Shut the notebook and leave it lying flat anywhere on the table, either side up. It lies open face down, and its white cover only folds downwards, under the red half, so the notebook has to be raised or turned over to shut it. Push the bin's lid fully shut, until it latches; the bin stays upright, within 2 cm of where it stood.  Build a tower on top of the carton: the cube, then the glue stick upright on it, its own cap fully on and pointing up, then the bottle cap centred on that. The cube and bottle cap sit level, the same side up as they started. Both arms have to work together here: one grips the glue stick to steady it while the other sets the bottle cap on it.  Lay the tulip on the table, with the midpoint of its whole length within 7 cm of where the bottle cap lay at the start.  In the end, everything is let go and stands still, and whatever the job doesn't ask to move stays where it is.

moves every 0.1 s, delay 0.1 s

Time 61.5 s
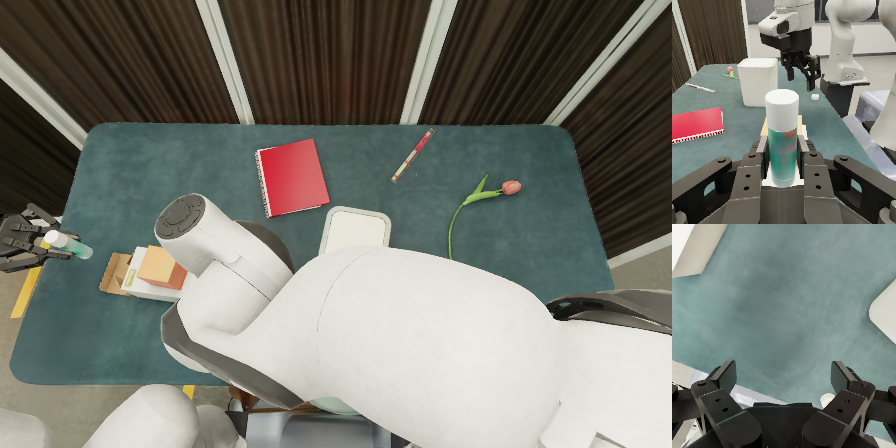C568 R460687280514598487587494549085e533558233 L372663303595530491490500400023e381574248

R538506476498487500500 L537496494500498504490
R539506476498487500500 L539498494501498505490
R540507475497486500500 L540499494501498505490
R542508474497486500500 L542500494501498504490
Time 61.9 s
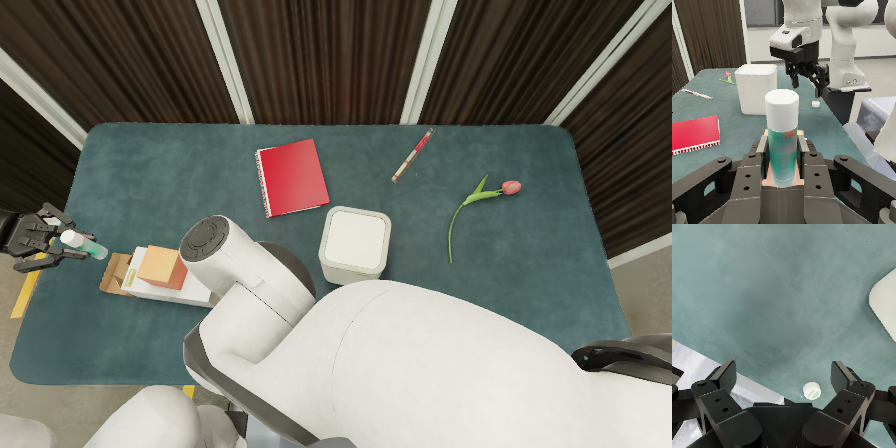C568 R470690274517598486579495561085e535556226 L381661303595530490490500401023e386570247

R545510473497485499500 L545501493501498504490
R547511472497484499500 L546503493501498505490
R541509476498487500500 L540504493500498505490
R541510476498486500500 L539508493500498505490
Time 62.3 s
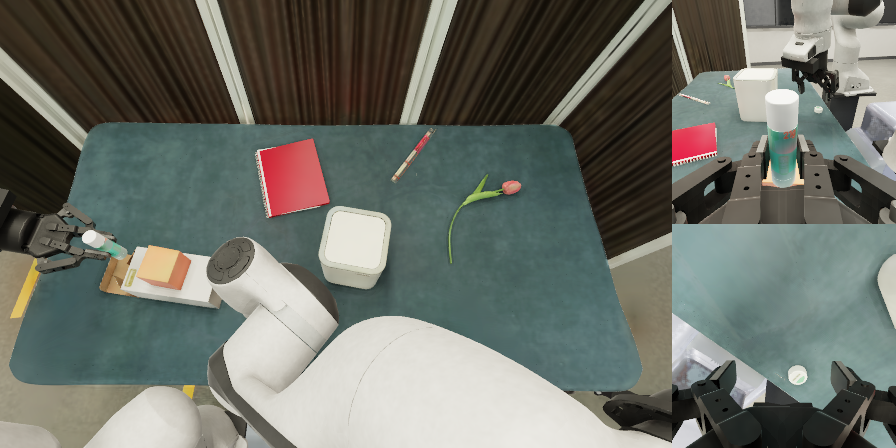C568 R481694267521597484570497572085e536554219 L391661302595529490490500401023e392566245

R541511476498486500500 L537512493501498505490
R532508481498489500500 L529512493501498505490
R530510483498489500500 L523517493501498504490
R527510485498490501500 L517519494501498504490
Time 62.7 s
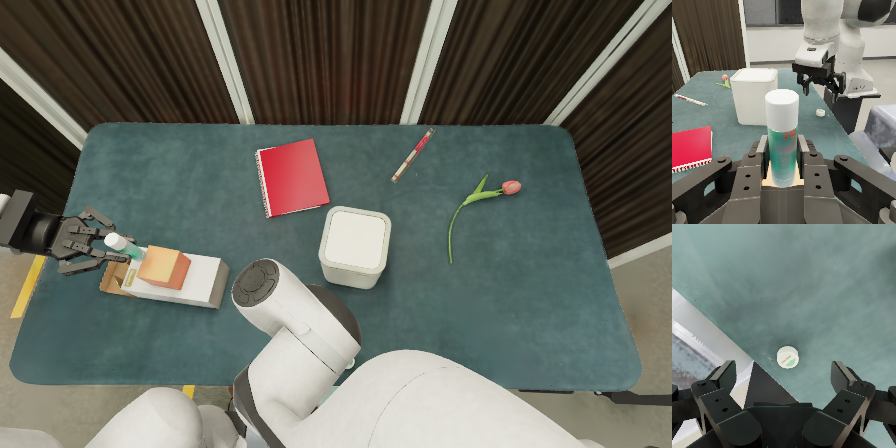C568 R491697261524596485560497580085e538553214 L399663302595530490490499400023e396564243

R524510487498491501500 L513519495502498504490
R522511489498492501500 L510517496502499504490
R518511491499493501500 L508515496502500504490
R516511493499493501500 L507514497503500504490
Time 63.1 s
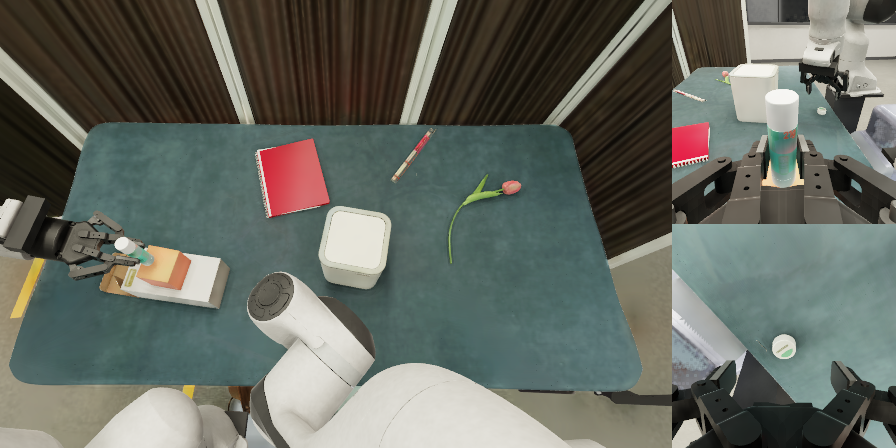C568 R496701258526595485554499584085e538553212 L401666301595530491492498400023e396563243

R514510494499494500500 L507513497503500503490
R511507495499495500500 L506512497503500503490
R509508496499496500500 L506512497503500503490
R507509497499496500500 L506512498503500503490
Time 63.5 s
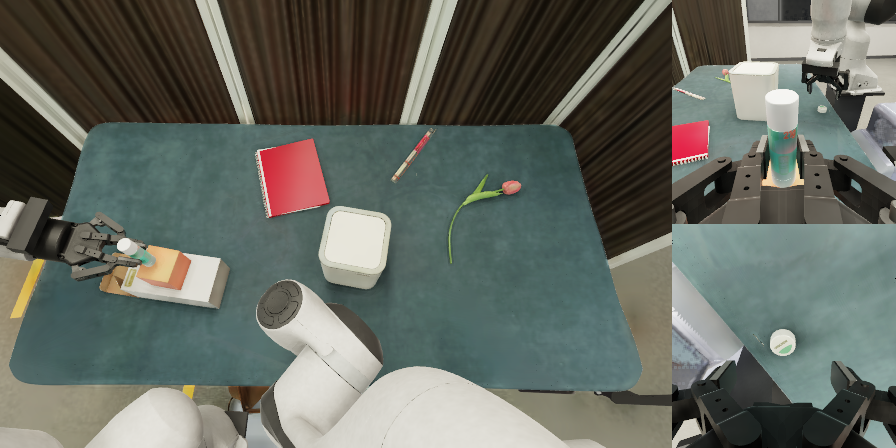C568 R499703257526595486550499586085e538553213 L401667301595531492492498400023e396564244

R506511497499496500500 L506512497503500503490
R506513497498497500500 L506512497502500503490
R506512497 L506512497502500502490
R506509497 L506511497503500502490
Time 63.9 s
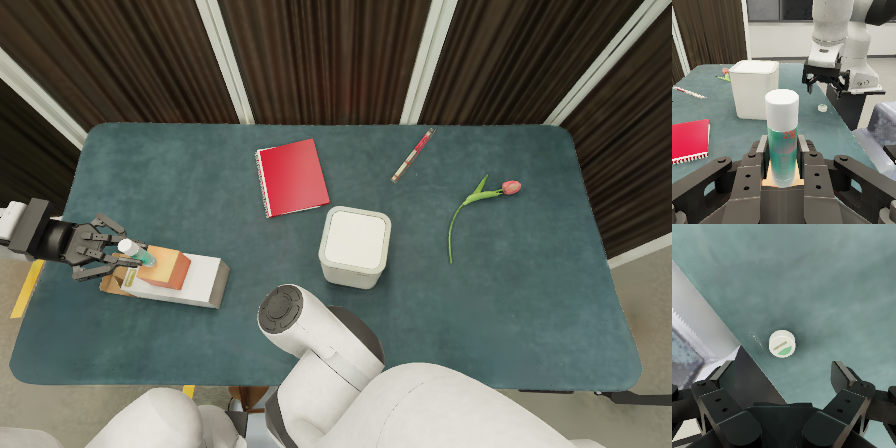C568 R499705256527595487547499588085e538553214 L401668301595531492492498400023e396564244

R506507498 L506510498503500503490
R505505499 L506509498503500503490
R505504500 L506509498503500503490
R506503500 L506506497502500502490
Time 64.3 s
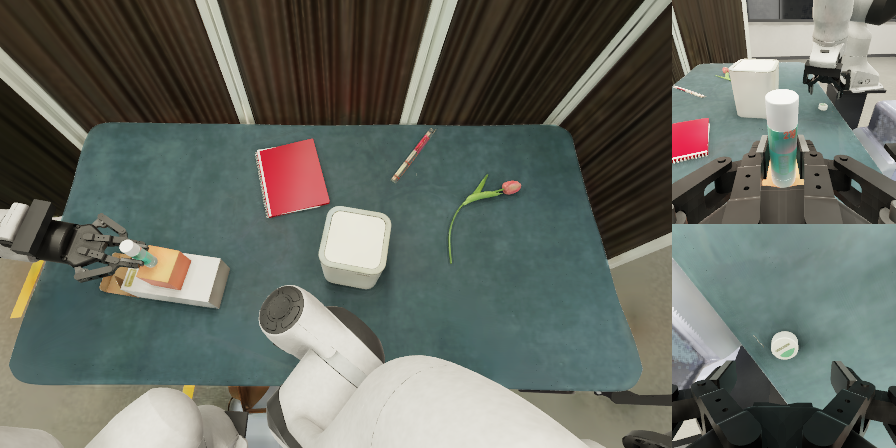C568 R500706256527595486547500588085e537554216 L402669301594532492492499400023e396564244

R505503500 L505503497
R504502500 L502500498
R502501500
L500498499
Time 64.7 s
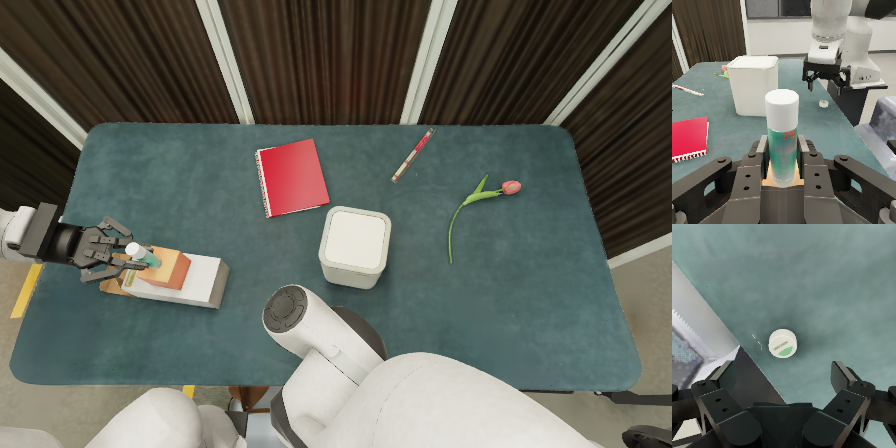C568 R501707256527595485547500588085e537554216 L403671300594533492492500400023e396564244

L499498499
hold
hold
hold
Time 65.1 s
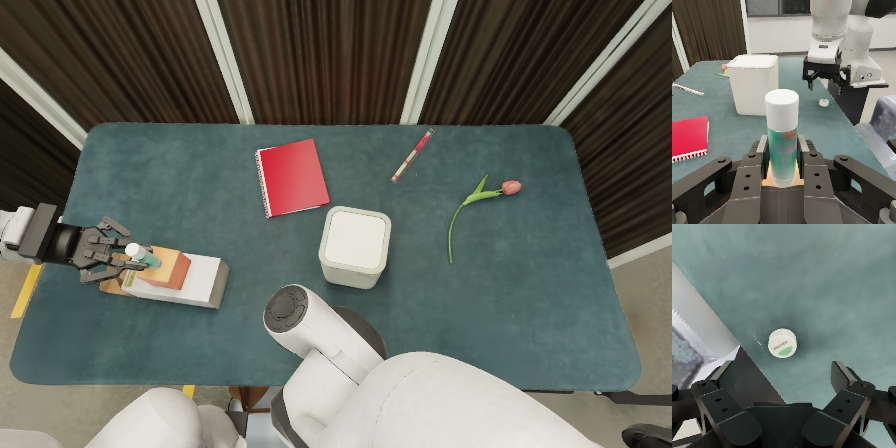C568 R501707256527595485547500588085e537554217 L403670300594534493492500400023e397563243

hold
hold
hold
R499507500500500500475
R499512500500500500475
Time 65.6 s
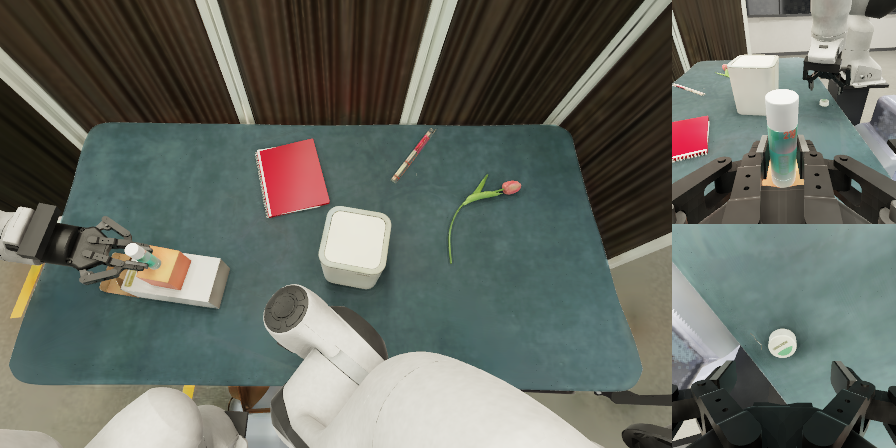C568 R501707256527595485547500588083e537554217 L403670300594534493492500400023e397563243

R499517499500500500478
R499518497499501500487
R499517496
R498515497
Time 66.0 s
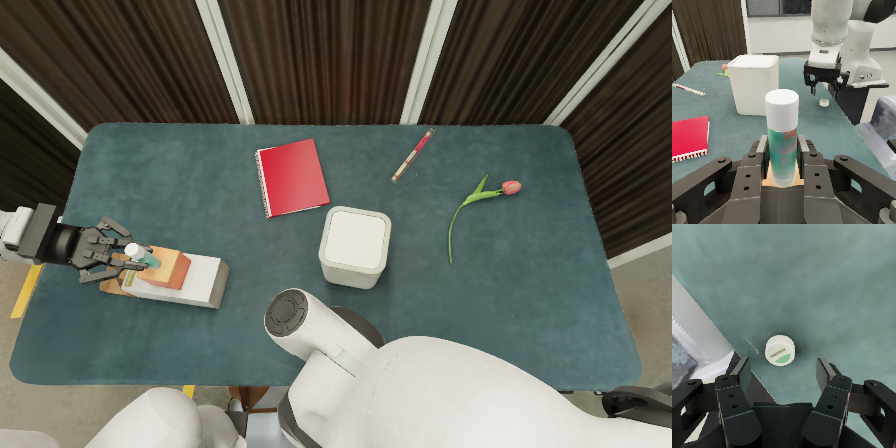C568 R501710256527595487546499589059e536555222 L403670300594534493492500400023e397563243

R498513498
R497512499
R497511500
R497508501
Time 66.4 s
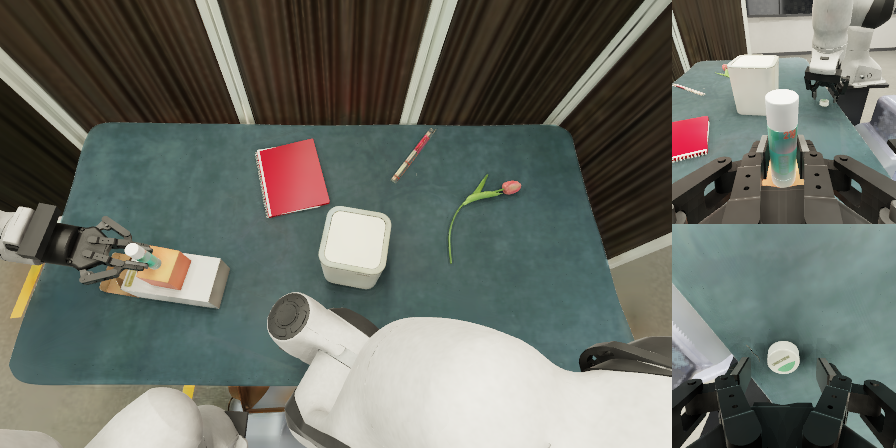C568 R501714255527595486545500589059e535556227 L403670300594534493492500400023e397563243

R497505501
R496502502
R496501503
R496500503
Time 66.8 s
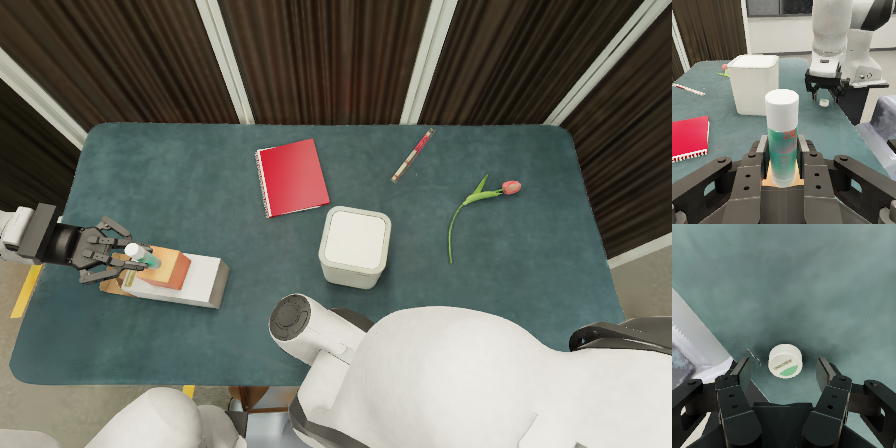C568 R501716255527595486546500589059e535556230 L403670300594534493492500400023e397563243

R497500503
R497501502
hold
hold
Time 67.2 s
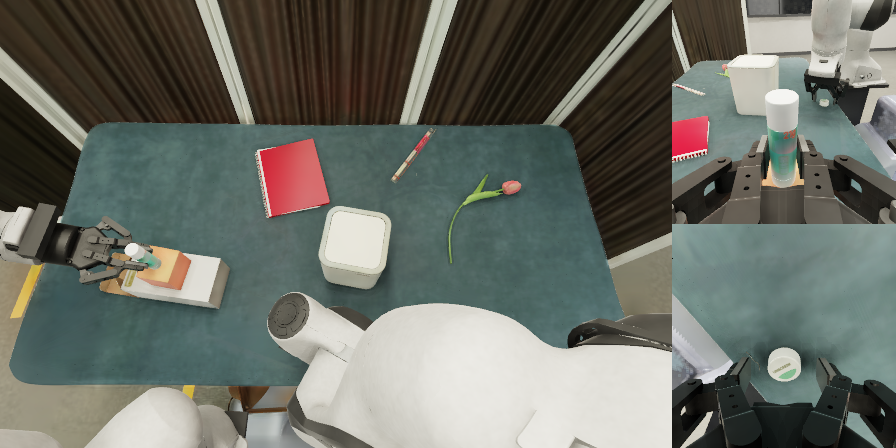C568 R500716255527595486547500588059e535556230 L403670300594534493492500400023e397563243

hold
hold
hold
R502499500
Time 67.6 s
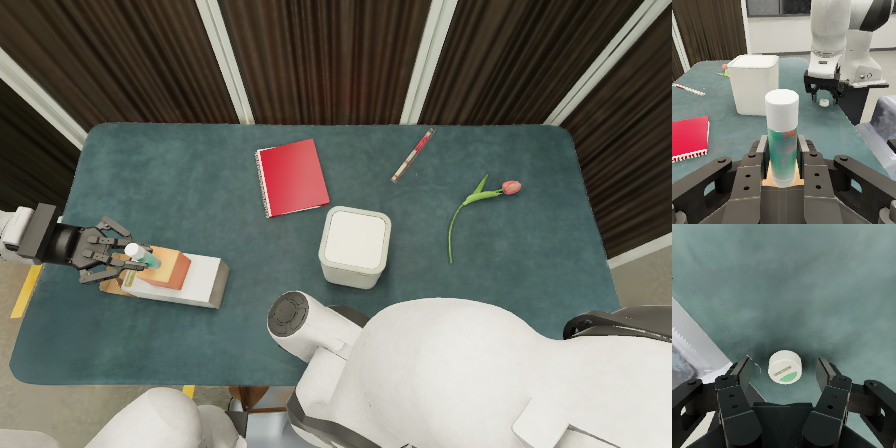C568 R500716255526595485547501588059e534557232 L403670300594533493492500400023e397563243

R502498500
R502498500
R502498500
R502498500
R502498500500500500460
R501498500500500500460
R501498500500500500460
R501498500500500500460
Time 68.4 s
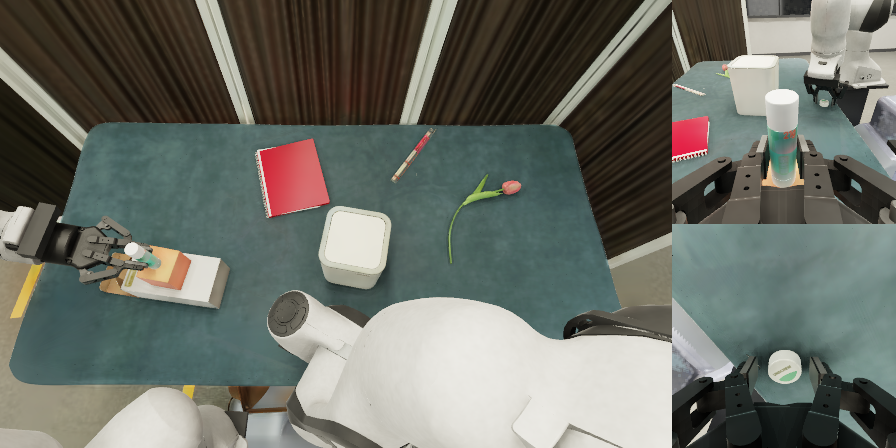C568 R500716255527595485547501588043e534557232 L403670300594533493492500400023e396563243

R501499500501500500461
R500499500500500500470
R500499499500500500472
R500500499500500500472
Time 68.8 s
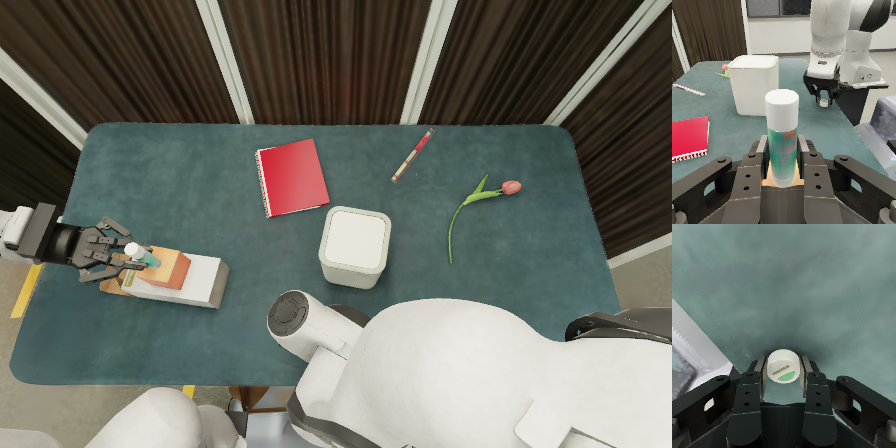C568 R500716256527595485548500588028e535557230 L403670300594533493492500400023e396563243

R500500499500500500472
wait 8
R499487499
R498474500
R488458507501507500490
R478447515503513500490
R463443525503519500490
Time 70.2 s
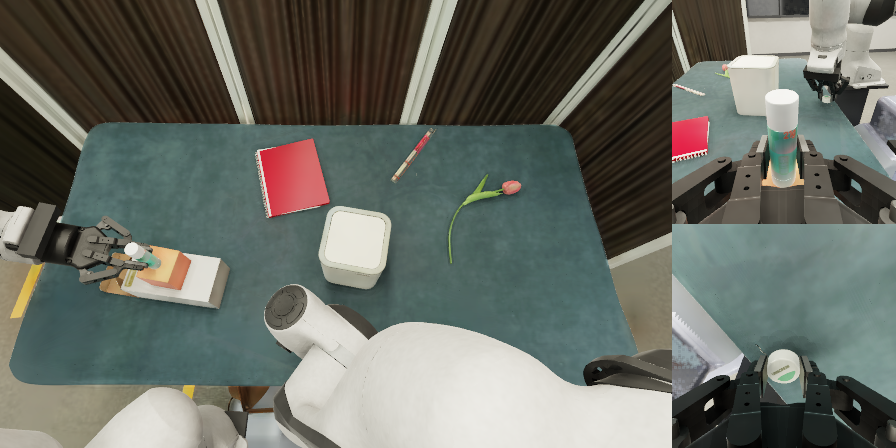C568 R499710255526595481552502585028e536555224 L403670300594533493492500400023e396563243

R451444529503522500490
R444450533502525500490
R441456534500527500490
R441461537499529500490
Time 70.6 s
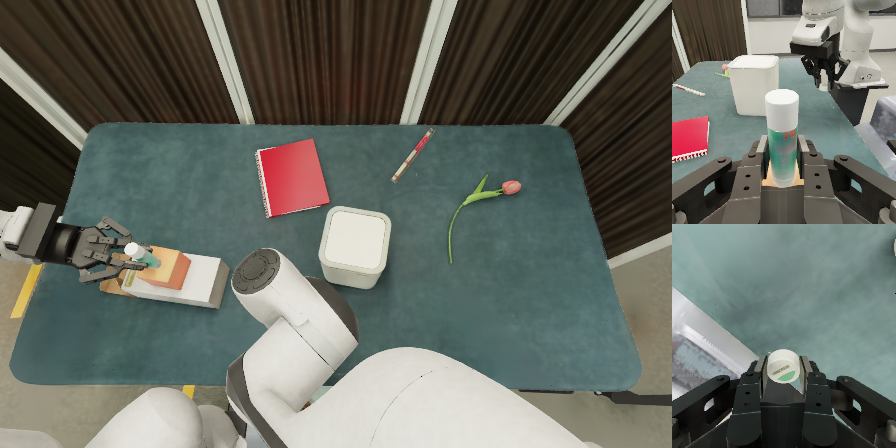C568 R487693263522596480569499573028e538554214 L403670300594533493492500400023e396563243

R441464540497530500490
R441467542496530500490
R441468544496531500490
R440469543496531500490
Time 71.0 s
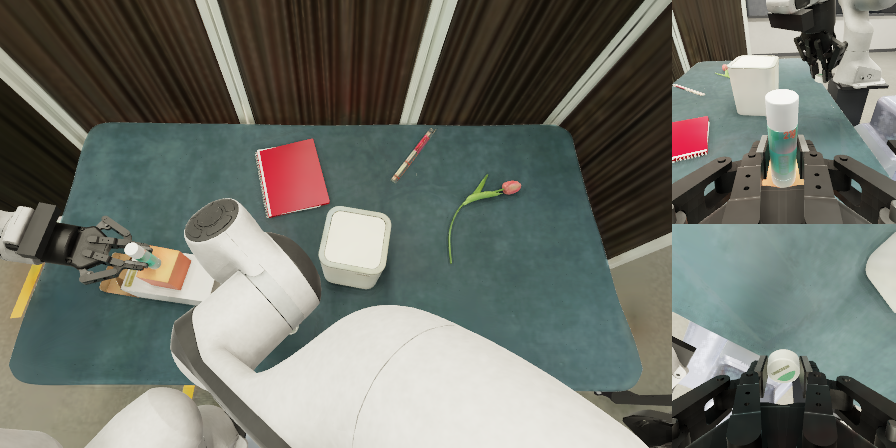C568 R470680272515596477586499552028e536554220 L403670300594533493492500400023e396563243

R439469543496530500490
R437469540496530500490
R436468538496530499490
R435469533496530499490
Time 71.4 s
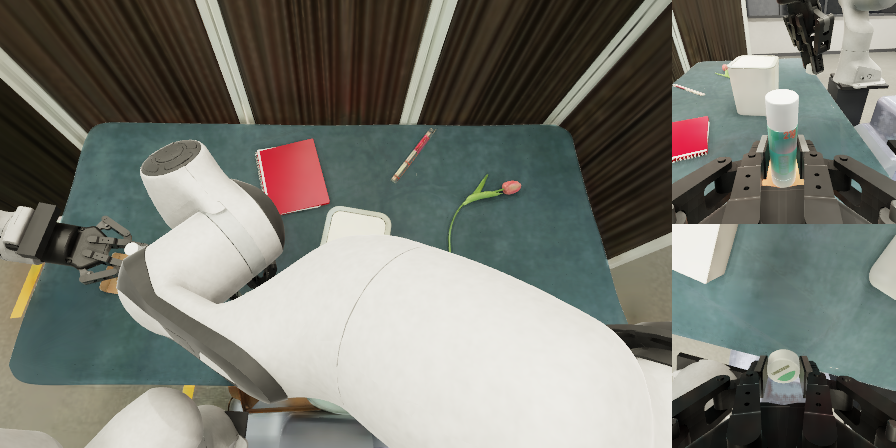C568 R454668282506596473597501525028e534557230 L403670300594533493492500400023e396563243

R434469531496530499490
R435472528497529499490
R438474528497528498490
R443479527497525498490
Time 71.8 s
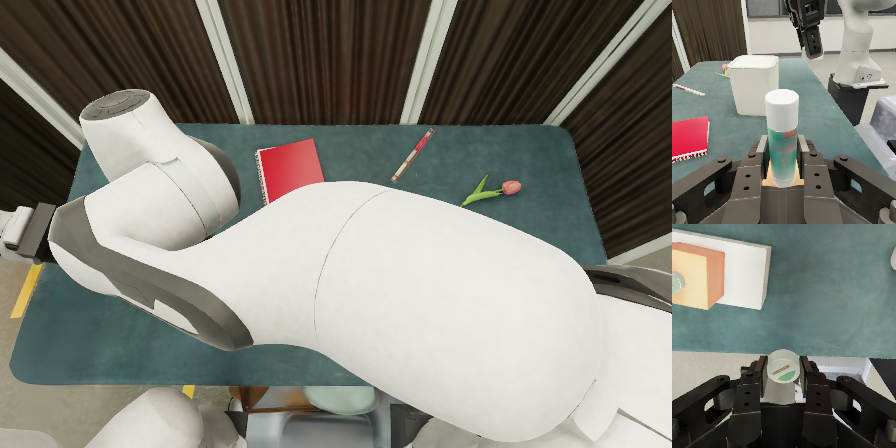C568 R435656287497596471600502498028e530560238 L403670300594533493492500400023e396563243

R449483527497523498490
R462492526498518498490
R464496528498517497490
R465497529499517496490
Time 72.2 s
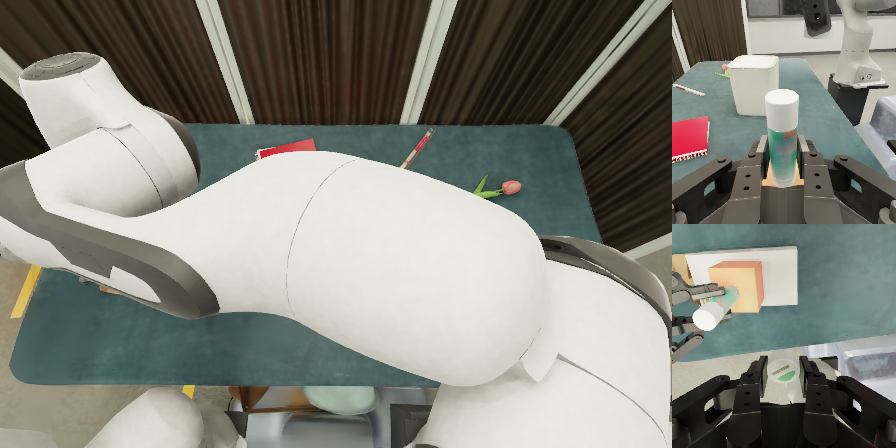C568 R421647290490595470598503478028e526564244 L403670300594533493492500400023e396563243

R472501527500514496490
R472504528500513497490
R474507528500513497490
R478509528500512497490
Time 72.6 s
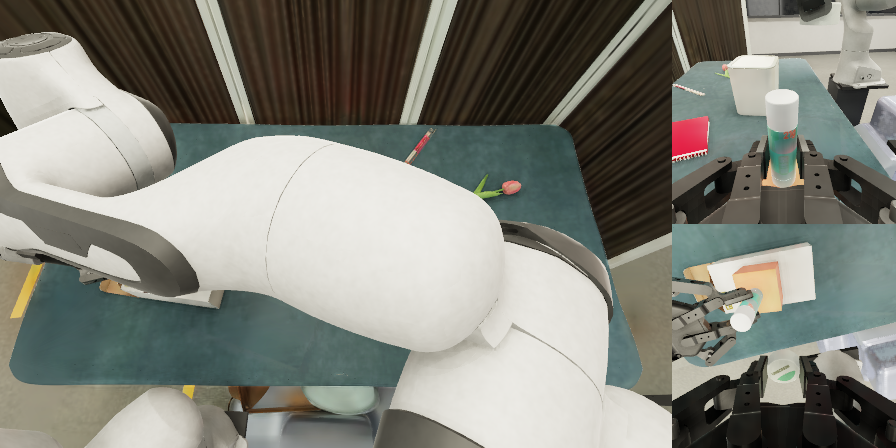C568 R412644293487595470594503467028e522568248 L403670300594533493492500400023e396563243

R480514527501511496490
R483517525501510496490
R485519524501509496490
R488519523501508496490
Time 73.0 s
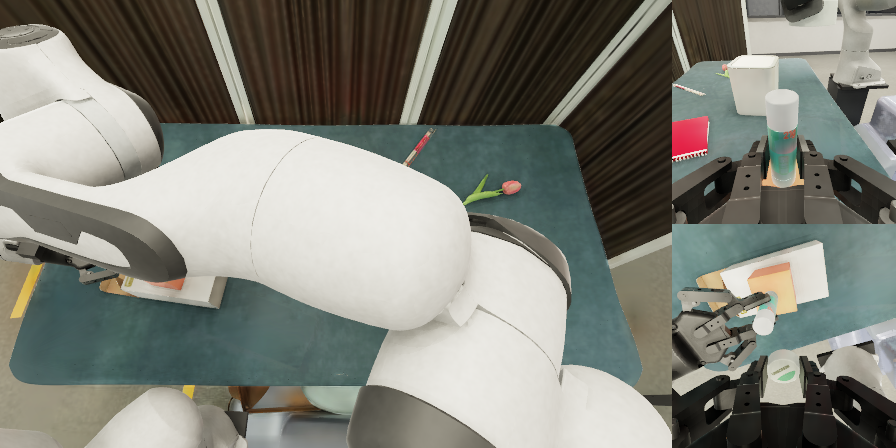C568 R407644295485594471591502459028e518571251 L403670300594533493492500400023e396563243

R492517522501507497490
R495518520502506497490
R497519519502505497490
R497521519503504497490
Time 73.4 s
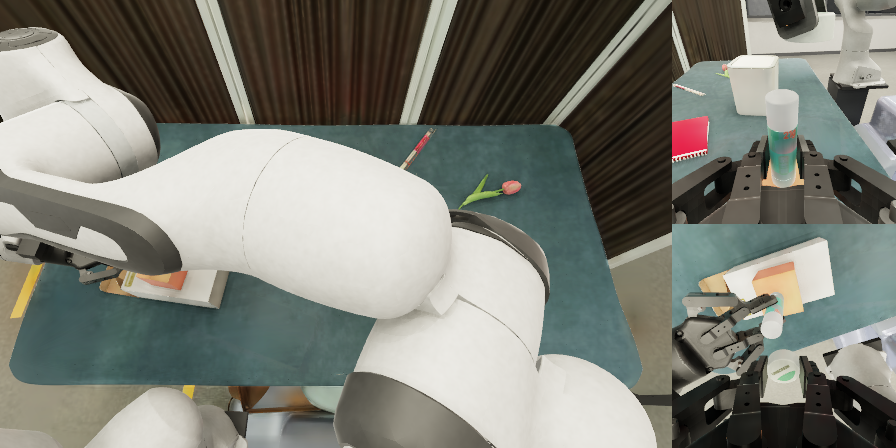C568 R404646296484594470590501456028e516574253 L403670300594533492492500400023e396563243

R496522519503504497490
R496520519503504498490
R496518519503504498490
R496516520503505498490
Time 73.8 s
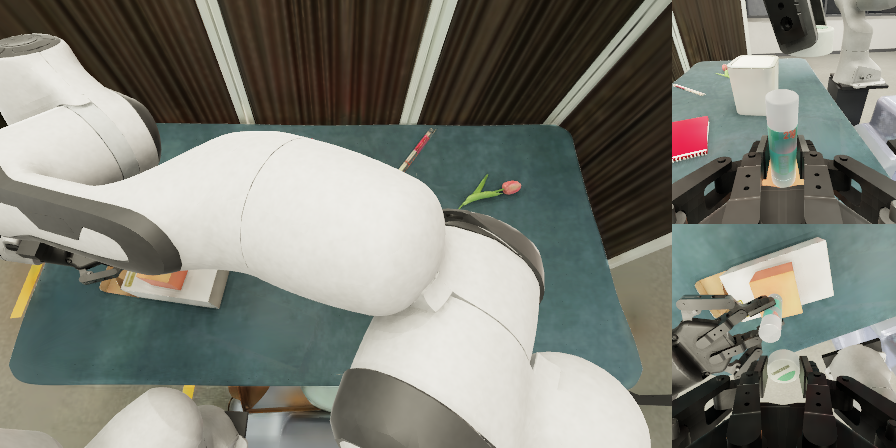C568 R405648296485594470590500456028e516574253 L403670300594533492492500400023e396563243

R496514520503505499490
R496514520503504499490
R496514519503504499490
R496513516503503499490
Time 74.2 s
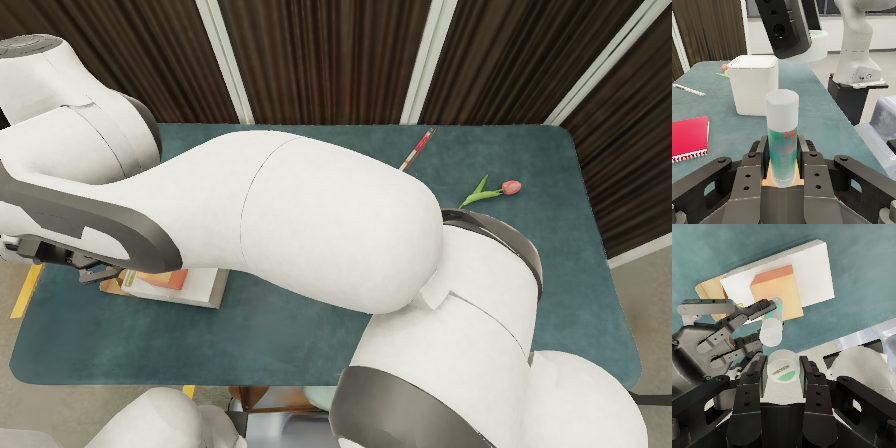C568 R405649298485594471589500455028e516575254 L403670300594533492492500400023e396563243

R496510511502502499490
R497505505
R498500502
R500497500
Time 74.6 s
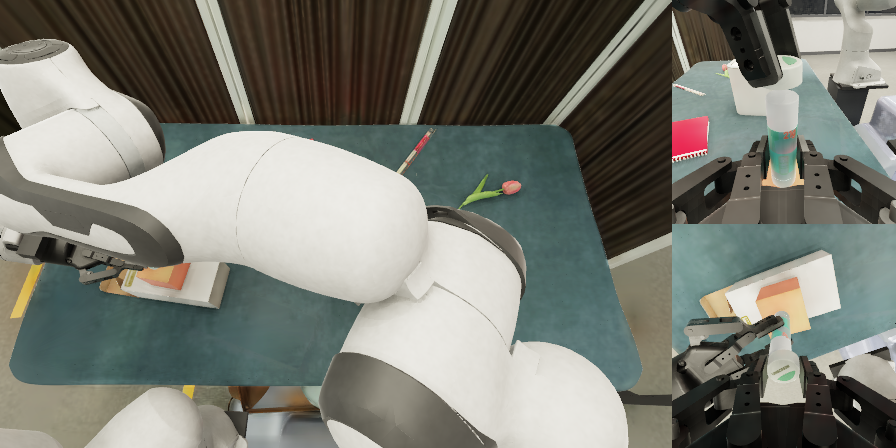C568 R404653301486595473588500453028e514577256 L403670300594533492492500400023e396563243

R501496500
R502497499
R503499499
R504500498
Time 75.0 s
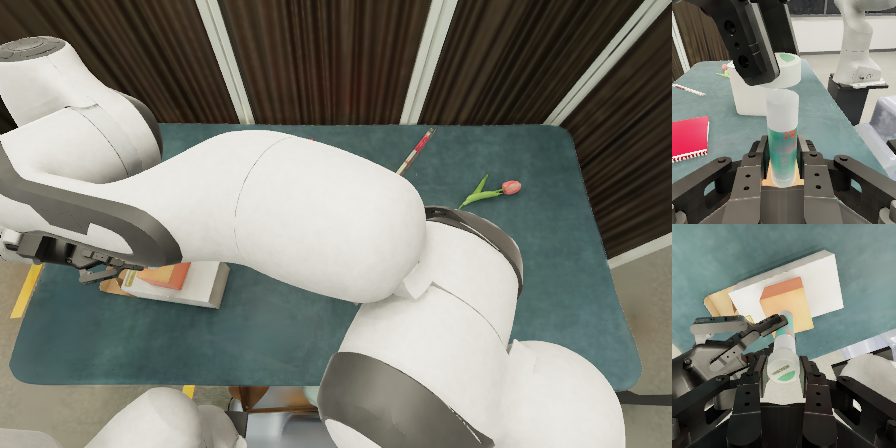C568 R403652301485595473588500453028e514577256 L403670300594533492492500400023e396563243

R504500498
R504500498
R504500498
R504500498
R503503498
R502505497
R501507497
R500507498
R499507499
R498507500
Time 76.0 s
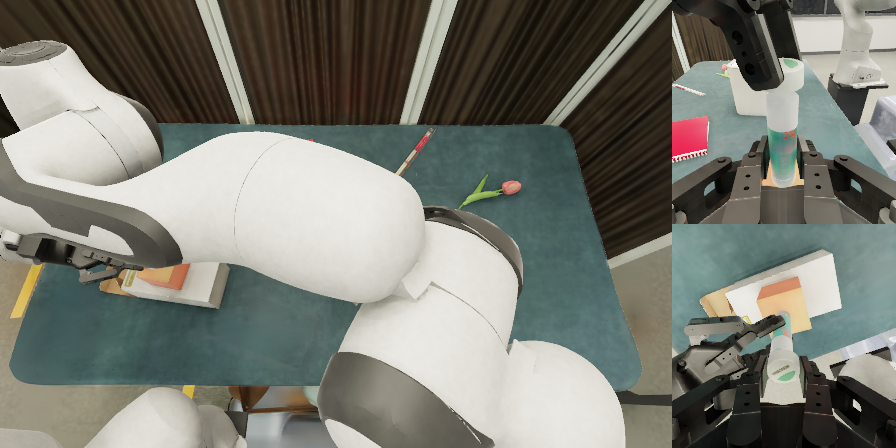C568 R403653301486595473588499453028e514577256 L403670300594533492492500400023e396563243

R498507500
R498507500
R497506501
R497505501
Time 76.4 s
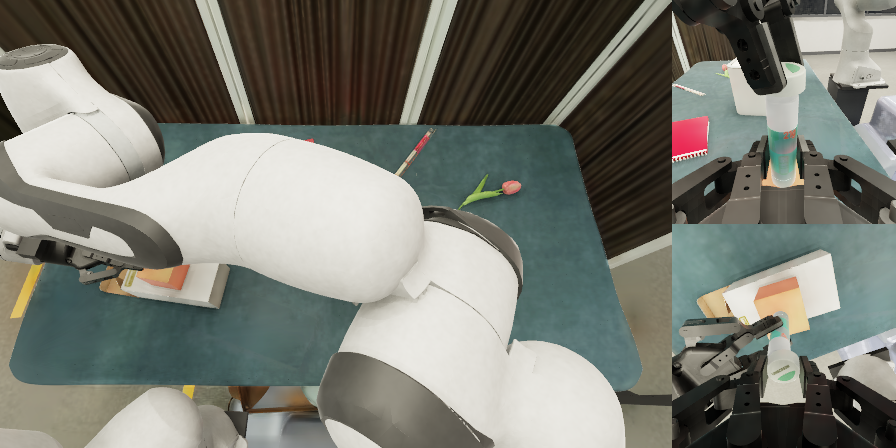C568 R404654300487595472588499453028e514577256 L403670300594533492492500400023e396563243

R496504502
R496504502
R496504502
R496503501
R497503501
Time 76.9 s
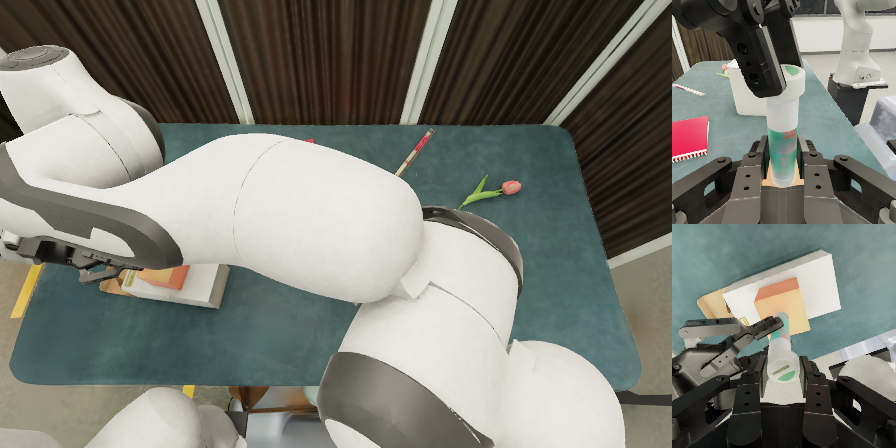C568 R404654301486595473588499453028e514577256 L403670300594533492492500400023e396563243

R498502501
R499501501
hold
hold
